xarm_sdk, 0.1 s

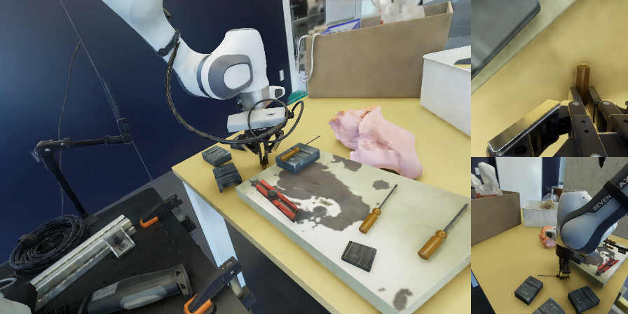R 628 119 16, 0 0 -100, -75 67 0, 13. Camera 294 -361 377, 39 78 -49, 81 -55 -22
arm.set_servo_cartesian([627.6, 119.4, 16.2, -180.0, -0.3, -131.8])
arm.set_gripper_position(130)

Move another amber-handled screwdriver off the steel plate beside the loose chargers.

arm.set_servo_cartesian([627.6, 119.0, 15.9, -180.0, -0.3, -131.8])
arm.set_gripper_position(522)
